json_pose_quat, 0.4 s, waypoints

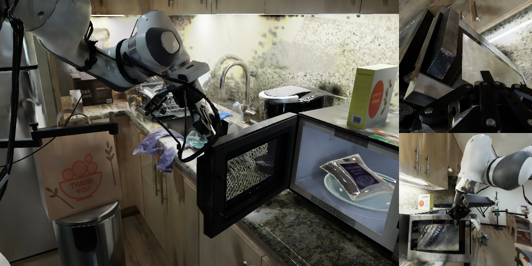R 497 293 266, 40 -19 -90, 42 91 0, 0. Camera 213 -420 573, 31 88 -35, 94 -33 0
{"arm": {"position": [0.497, 0.293, 0.266], "rotation": [0.223, 0.210, 0.951, -0.049], "gripper": 0.000}}

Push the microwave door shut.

{"arm": {"position": [0.509, 0.268, 0.266], "rotation": [0.227, 0.205, 0.951, -0.051]}}
